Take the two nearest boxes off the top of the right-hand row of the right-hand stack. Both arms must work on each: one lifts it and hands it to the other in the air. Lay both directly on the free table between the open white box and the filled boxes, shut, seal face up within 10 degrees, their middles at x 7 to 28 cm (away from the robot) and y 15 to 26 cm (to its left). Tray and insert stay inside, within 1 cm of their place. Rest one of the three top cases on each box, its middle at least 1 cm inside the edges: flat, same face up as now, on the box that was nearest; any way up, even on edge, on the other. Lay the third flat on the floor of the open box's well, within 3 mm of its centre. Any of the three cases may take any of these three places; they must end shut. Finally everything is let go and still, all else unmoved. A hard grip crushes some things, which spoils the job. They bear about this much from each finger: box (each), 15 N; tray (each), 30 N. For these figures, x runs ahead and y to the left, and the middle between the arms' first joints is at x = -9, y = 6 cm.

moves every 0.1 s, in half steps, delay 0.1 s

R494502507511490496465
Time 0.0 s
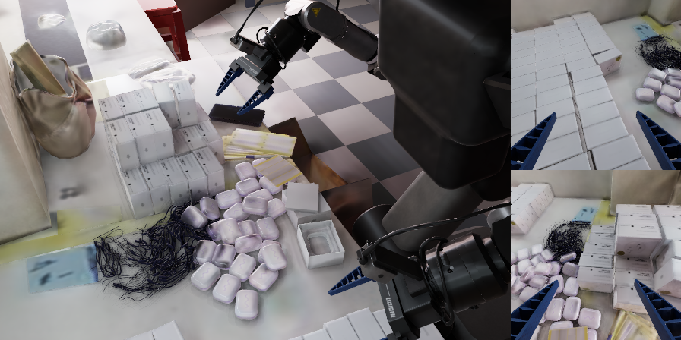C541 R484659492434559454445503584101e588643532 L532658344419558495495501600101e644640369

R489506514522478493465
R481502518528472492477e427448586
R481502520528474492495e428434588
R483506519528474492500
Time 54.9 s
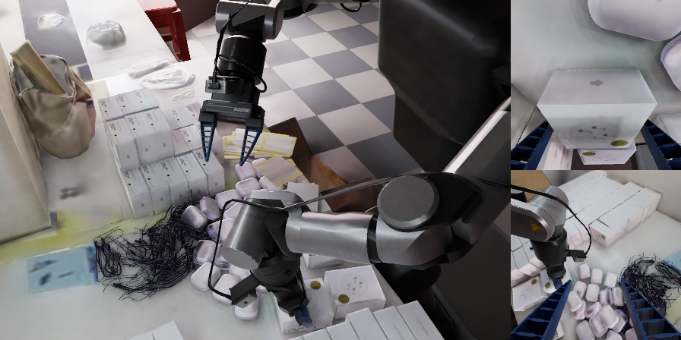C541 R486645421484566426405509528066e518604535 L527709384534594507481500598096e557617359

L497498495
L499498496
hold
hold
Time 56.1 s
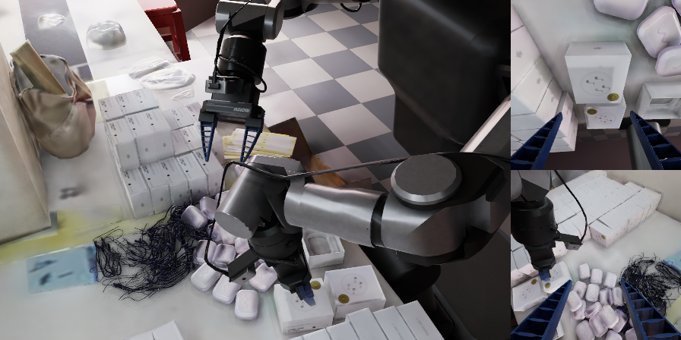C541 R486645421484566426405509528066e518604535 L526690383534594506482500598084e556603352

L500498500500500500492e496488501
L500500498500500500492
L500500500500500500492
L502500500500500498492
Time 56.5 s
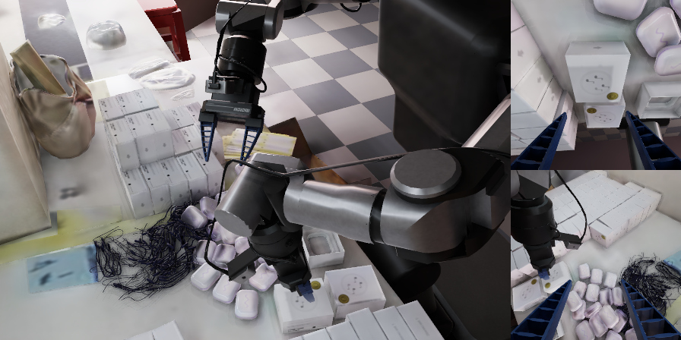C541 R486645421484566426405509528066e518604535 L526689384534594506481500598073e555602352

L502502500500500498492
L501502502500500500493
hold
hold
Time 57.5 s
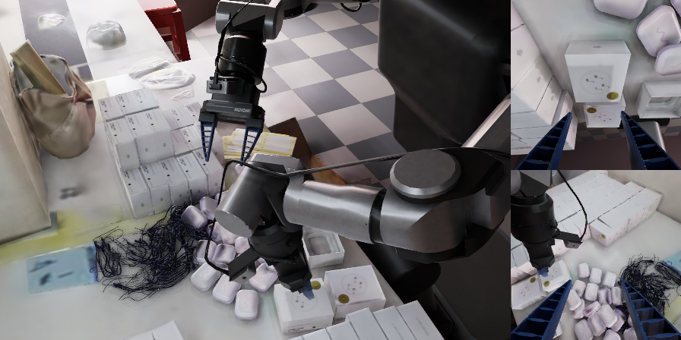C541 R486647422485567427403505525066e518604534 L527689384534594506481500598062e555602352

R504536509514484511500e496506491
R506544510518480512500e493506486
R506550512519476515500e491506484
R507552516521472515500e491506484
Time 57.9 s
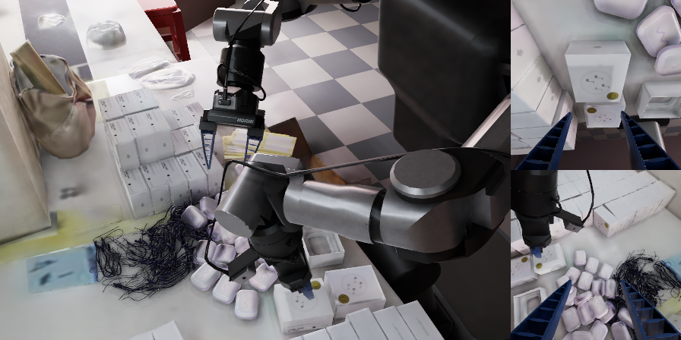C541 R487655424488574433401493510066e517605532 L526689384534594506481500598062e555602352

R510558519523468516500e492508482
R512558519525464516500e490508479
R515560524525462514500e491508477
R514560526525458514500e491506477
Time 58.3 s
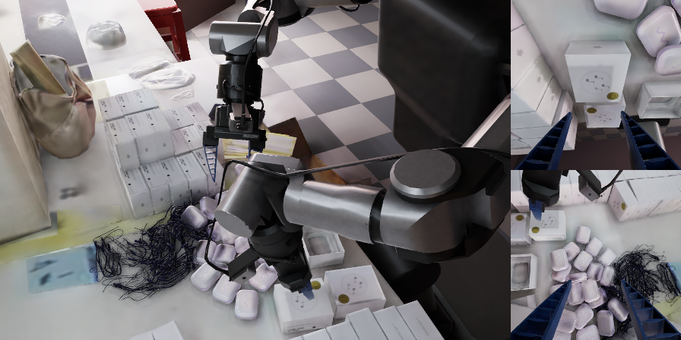C541 R489665428493582444403483486066e515606529 L526689384534594506481500598062e555602352

R516562528525456514500e491506477
R518558529526454512500e491506477
R519556533524452510500e491506477
R519552533522452509500e493504478
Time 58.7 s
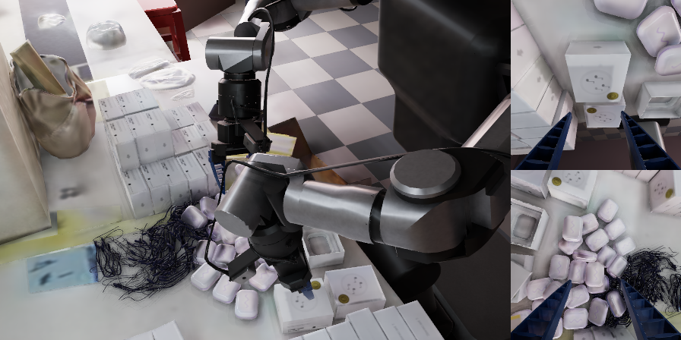C541 R492677435501591459416479451066e513607525 L526689384534594506481500598062e555602352

R519550535523452507500e493504478
R519544535523452507500e491504475
R517540535519454505500e493504478
R515536534518456502500e494504480
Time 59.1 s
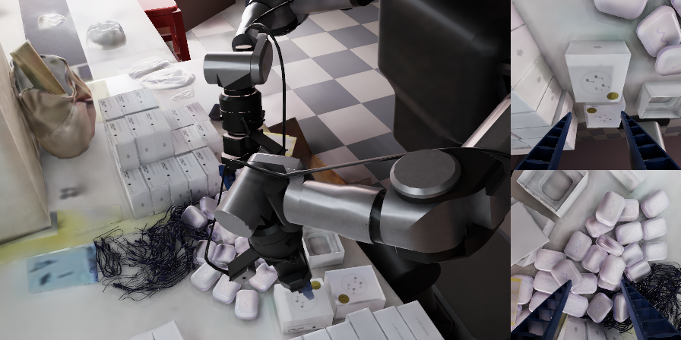C541 R496687442507597475440484422066e512608520 L526689384534594506481500598062e555602352

R513532534518460500500e494504480
R514526530516462500500e494502480
R512522527513466499500e495502485
R509518525511472498500e496500489
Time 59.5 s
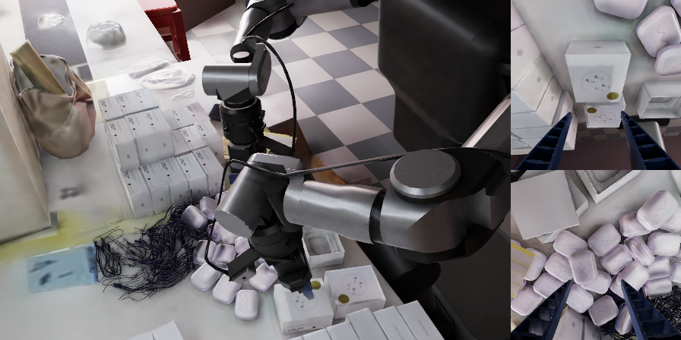C541 R498692449512599490466494406066e511608517 L526689384534594506481500598062e555602352

R506514520509478498500e496500489
R505510514506484499500e498502491
R504506507504492499500e499502496
R503504503e499502496
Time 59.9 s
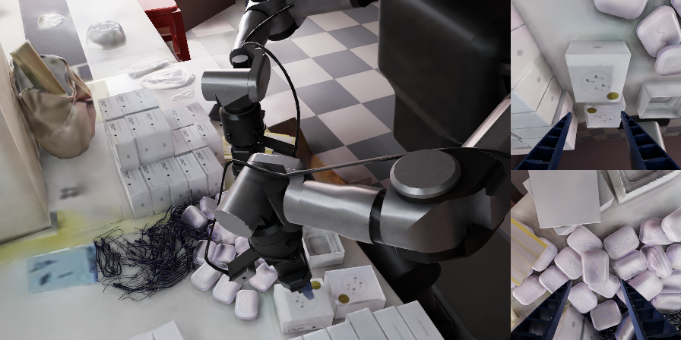C541 R499695453513599497480499402066e510608515 L526689384534594506481500598062e555602352

hold
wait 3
R502512499
R504524499
R504532499
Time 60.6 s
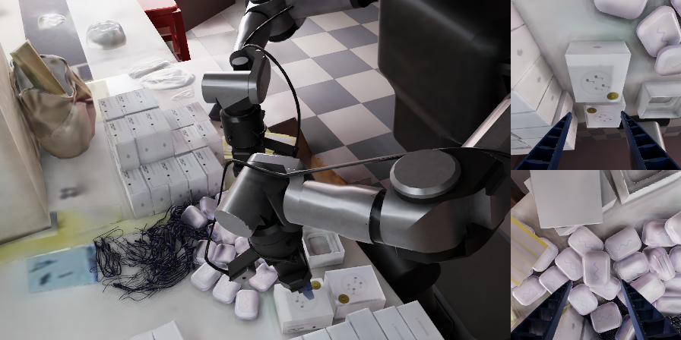C541 R500696452514599497481500402066e510609514 L526689384534594506481500598062e555602352

R506532499499500498500e496494493
R504522499e493486494
R497518503
R500520502
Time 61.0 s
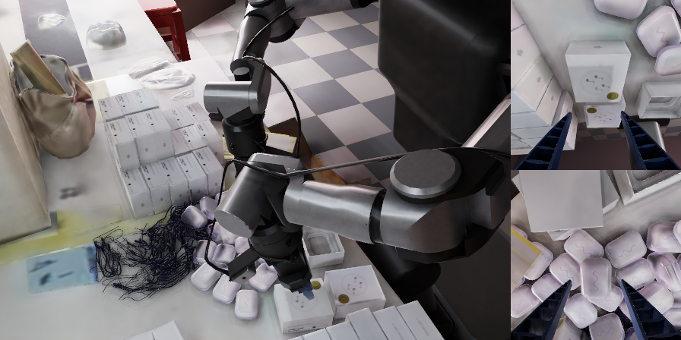C541 R501702452515599497481500402066e510609513 L526689384534594506481500598062e555602352

R504526501
R506530499
R504524499
R504516501e497496493
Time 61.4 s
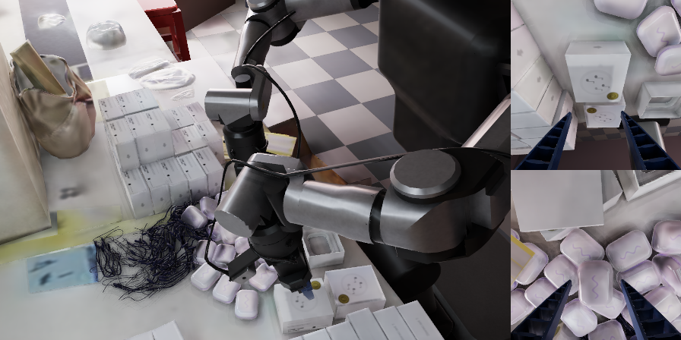C541 R501706452515599497481500402066e511611512 L526689384534594506481500598062e555602352

R500508500500500500494e495492495
R498500501502500500494
R496498499500502502489
R500500500500500500489
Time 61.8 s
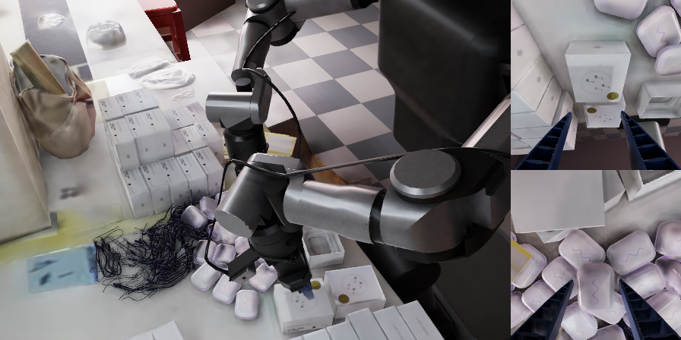C541 R502707452515599497480500402057e510610511 L526689384534594506481500598062e555602352

R500502502500500500489
R500502502500502500489
R502500500500500500489
R500500500500500500490
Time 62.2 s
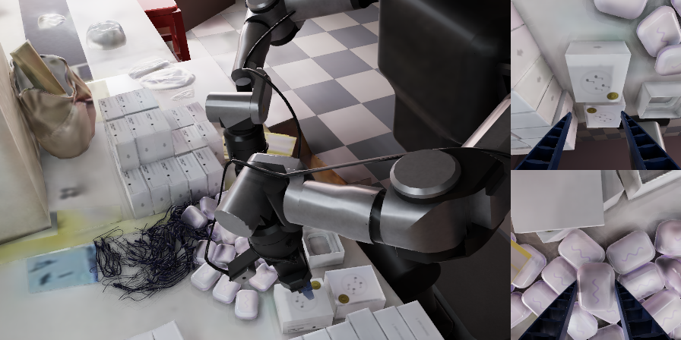C541 R501708452515599497480500402046e510610511 L526689384534594506481500598062e555602352

R500500500500500500494
R500500500500500500494
R505464497500504500494
R510428492500508500504
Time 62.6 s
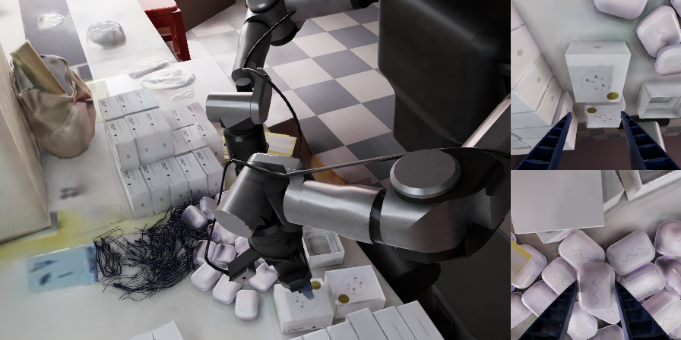C541 R502707452515599497479500402046e510609511 L526689384534594506481500598062e555602352

R522412474498520501500
R537420463500530502500
R551424458500534502500e486456491
R549422456498534501500e483450484
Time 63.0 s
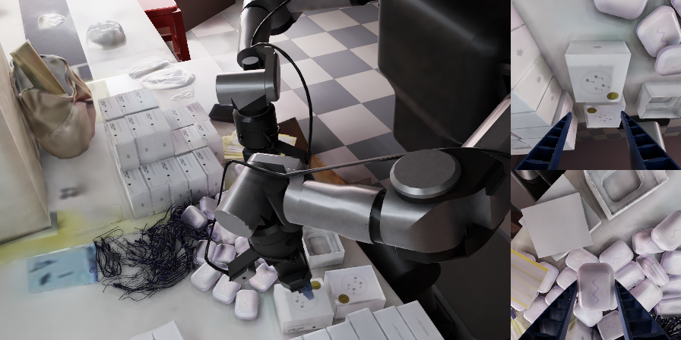C541 R508692448514599495461501408046e508603513 L526689384534594506481500598062e555602352

R549422458498534501500
R548424460500534502500
R531454474500518502500
R509482488e494480488
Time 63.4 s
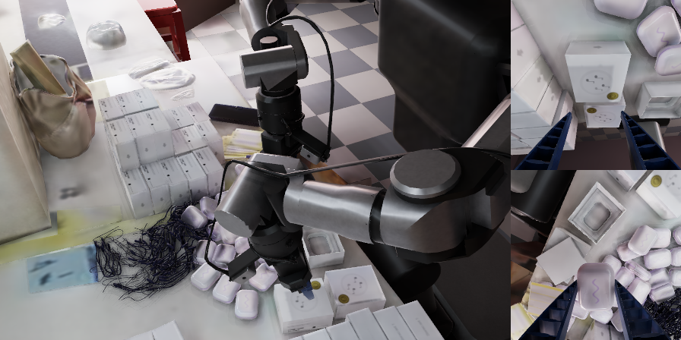C541 R518678440512599492440500420046e506596510 L526689384534594506481500598062e555602352

Re497486497
hold
hold
hold
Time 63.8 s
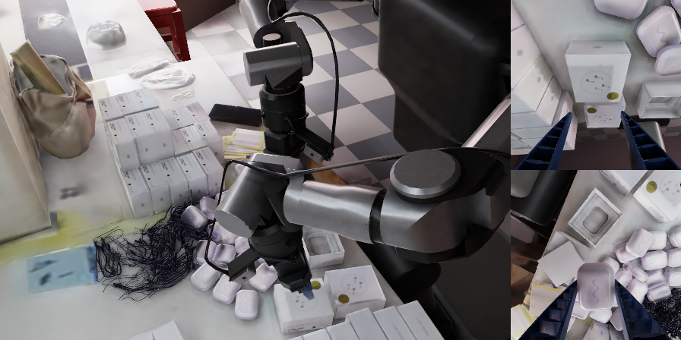C541 R519676440511599491439500421046e505594509 L526689384534594506481500598062e555602352

R500500498e500502498
R504508499502506500500e501506496
R511518498502514500500e502516492
R519526498504518501500e503524488
R525532498504522499500e504532484
R530534493504528499500e506538483
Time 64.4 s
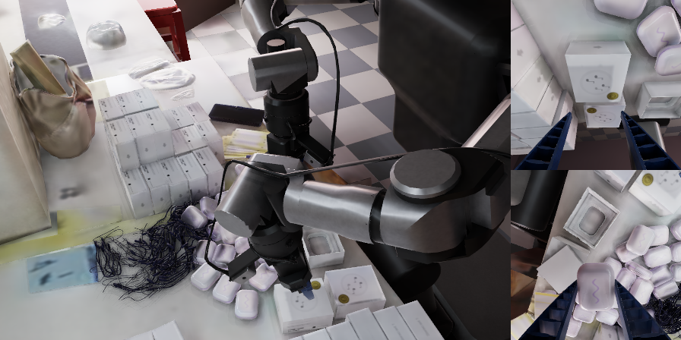C541 R520680439509599492430500428046e506597507 L526689384534594506481500598062e555602352

R535536492504532501500e506542481
R540536489502532500500e509544479
R542536487500532500500e511544480
R542532485500534500500e513544480
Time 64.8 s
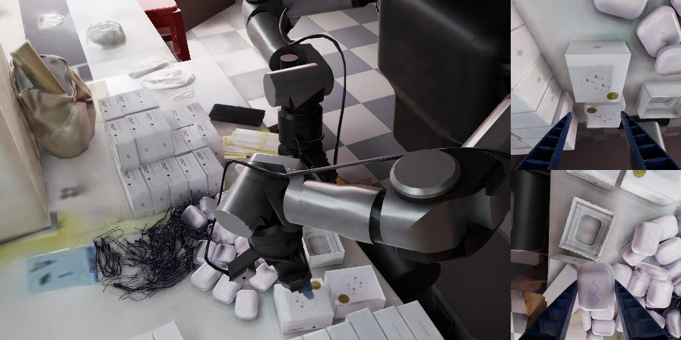C541 R526687437506599491415501448046e507605504 L526689384534594506481500598062e555602352

R543528483498532500500e515542481
R539524480496530499500e514540483
R537520482496528499500e514534485
R532514485497522497500e513530487
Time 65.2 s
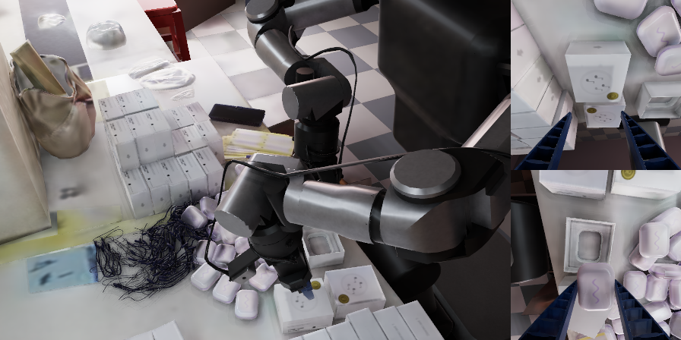C541 R534692432503599488404499473046e510613500 L526689384534594506481500598062e555602352

R525510489499516498500e510522492
R514506493498510500500e507514496
R509502496e502506499
R504502499
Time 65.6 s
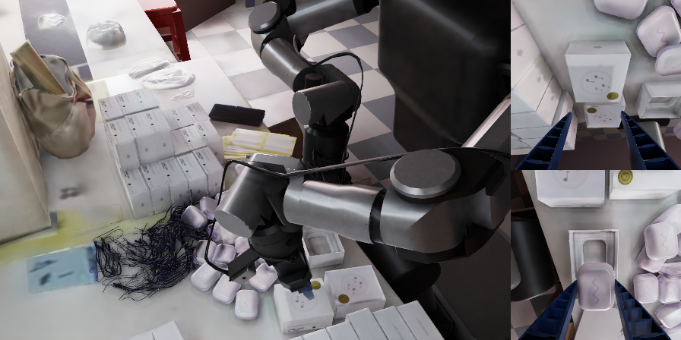C541 R537693431502599486402500481046e511616499 L526689384534594506481500598062e555602352

hold
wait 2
R504510493
R506518485
R508522481e493486468
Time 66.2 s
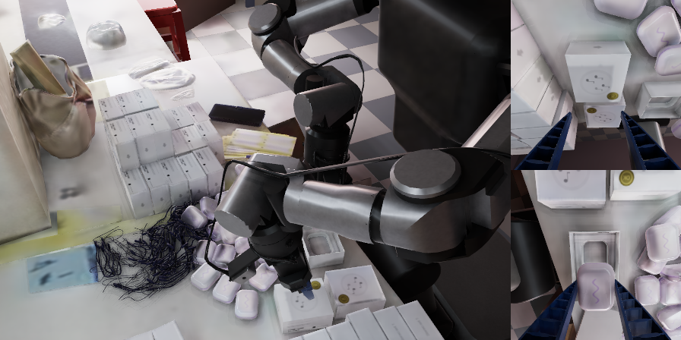C541 R537695429502599486402500481046e511616497 L526689384534594506481500598062e555602352

R505516487e486472470
R498514489
R502518484502502500500
R506520481
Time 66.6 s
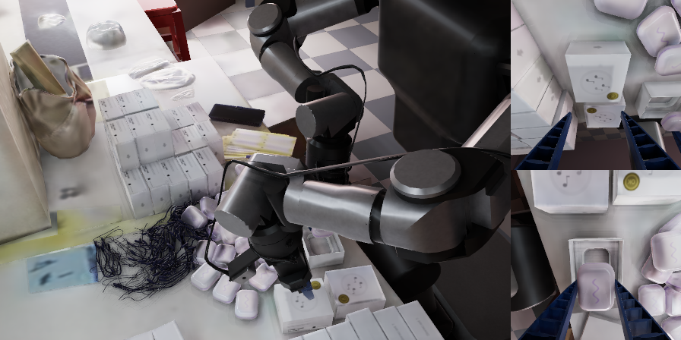C541 R538698427502599487402500481046e511614493 L526689384534594506481500598062e555602352

R505514487e496486474
R503518497e494482480
R494524499
R498520501
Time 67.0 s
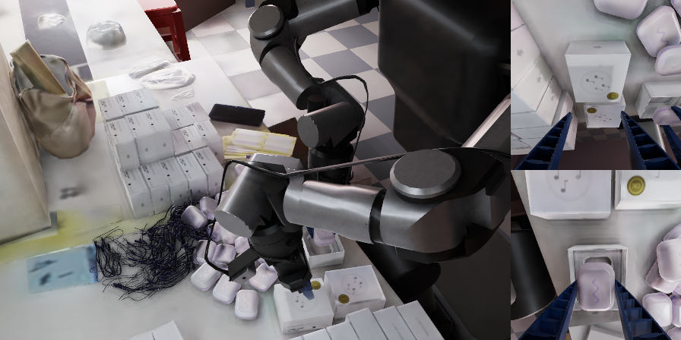C541 R539702425503599487402500482046e511614489 L526689384534594506481500598062e555602352

R500520500
R502524500
R502520500
R502514500e500496492
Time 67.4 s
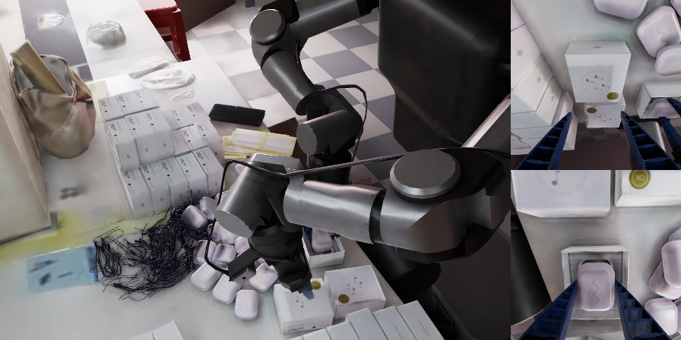C541 R539706425502599487402500482046e512615489 L526689384534594506481500598062e555602352

R500510498e498494491
R498508501
R500508500
R500506500
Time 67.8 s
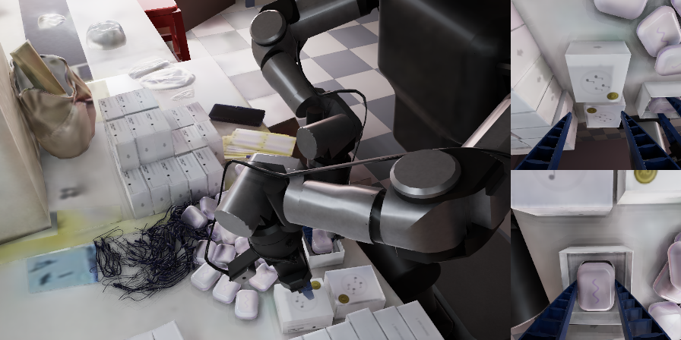C541 R539708425502599487402500482046e512615488 L526689384534594506481500598062e555602352

hold
R500502500500500500514
R500500500500500500507
hold
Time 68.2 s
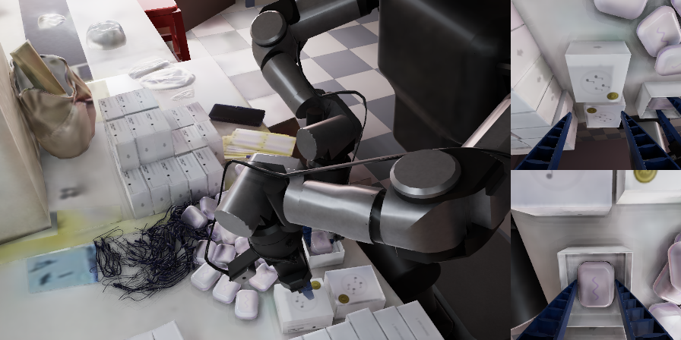C541 R539709425502599487402500482052e512615488 L526689383534594506481500598062e555602352

hold
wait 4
R502482500
R502462500
R497432497
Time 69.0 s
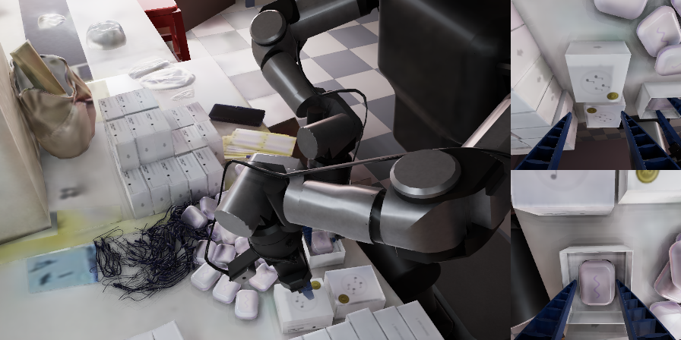C541 R540707425503599487402501482052e511614488 L526689383534594506481500598062e555602352

R495416497
R493410494
R495410497e479426493
R495444497e485446492
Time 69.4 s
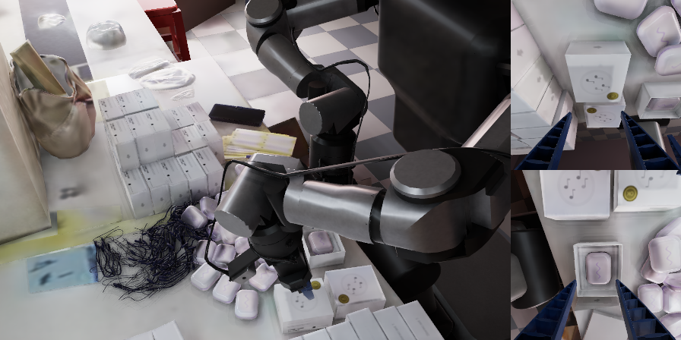C541 R540689425504599488402502482052e508606488 L526689383534594506481500598062e555602352

R491480496
hold
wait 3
R495498503e500498502
R485498511502498500500e497494514
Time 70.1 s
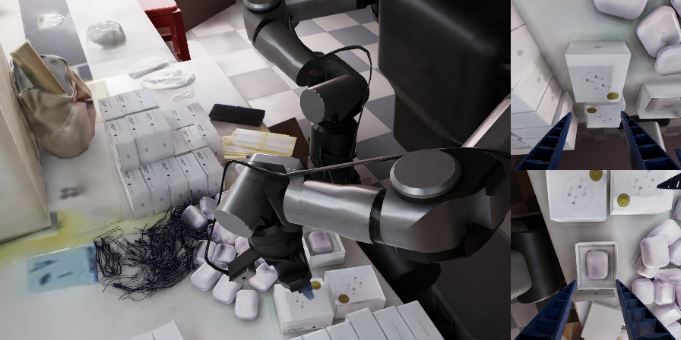C541 R539687425503599487402500482052e506600488 L526689383534594506481500598062e555602352

R473498527504496499500e496490528
R460498540e493486546
R449498552503498497500e494482562
R446496565505496495500e497478573
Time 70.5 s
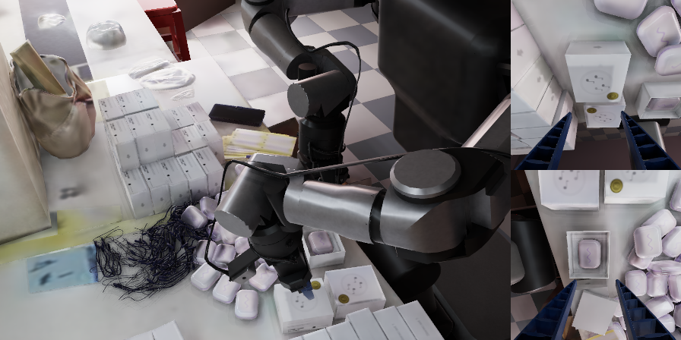C541 R533686431504599489402501478052e505598495 L526689383534594506481500598062e555602352

R440492574505498495500e501474582
R438488582503498497500e508470590
R438484588501498496500e515466596
R441482593499498496500e522462598
